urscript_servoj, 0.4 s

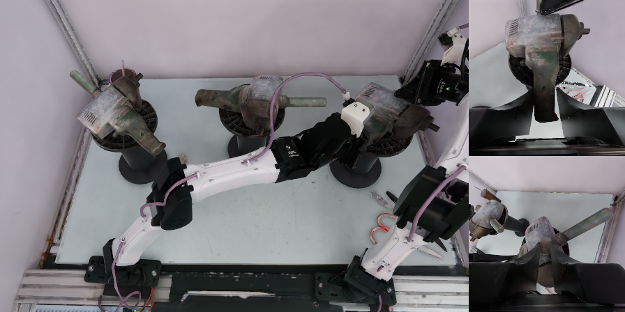R joints -30 101 109 -57 -51 -20, 415 -393 315, 73 49 -48, 36 -87 -35, 24. L joints -67 132 123 -11 -15 -12, 301 -281 247, 63 -71 -31, -72 -69 12, 47. Camera -192 -49 967, 52 8 -85, 8 -100 -4
servoj([-0.5290, 1.7708, 1.9003, -1.0004, -0.8874, -0.3474]) # right
rq_move(182) # right
servoj([-1.1685, 2.2984, 2.1547, -0.1969, -0.2636, -0.2159]) # left
rq_move(115) # left

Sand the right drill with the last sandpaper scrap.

servoj([-0.4644, 1.8243, 1.9236, -0.9748, -0.8638, -0.3023]) # right
rq_move(255) # right
servoj([-1.1652, 2.3000, 2.1622, -0.2108, -0.2648, -0.2233]) # left
rq_move(253) # left
